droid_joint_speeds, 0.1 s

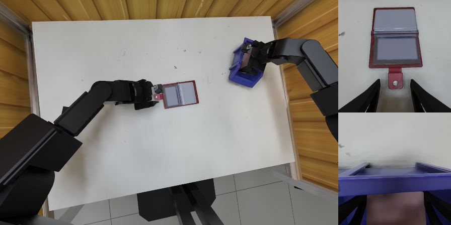R joints -57 40 66 -54 -38 50 46, 540 -315 32, 21 15 -97, 91 -39 14, 84. L joints 55 -39 -82 77 45 -45 -19, 419 112 34, 1 -67 -74, -100 -2 1, 47. Camera 320 148 612, 4 -15 -99, -12 -98 14

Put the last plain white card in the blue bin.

[0.00, 0.00, 0.00, 0.00, 0.00, 0.00, 0.00, 0.03, 0.00, 0.00, 0.00, 0.00, 0.00, 0.00, 0.00, 0.90]
